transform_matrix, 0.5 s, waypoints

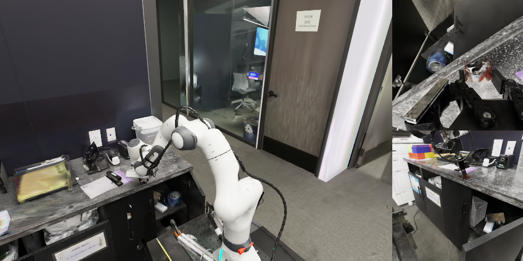R 697 165 37, 28 -19 -94, 57 82 1, 44. Camera -542 554 923, 77 -49 -40, -54 -84 0
matrix: -0.772 0.571 0.280 0.697 0.539 0.821 -0.188 0.165 -0.338 0.006 -0.941 0.037; gripper: 0.044

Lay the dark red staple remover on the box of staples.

matrix: -0.772 0.572 0.279 0.695 0.539 0.820 -0.192 0.165 -0.338 0.002 -0.941 0.038; gripper: 0.000
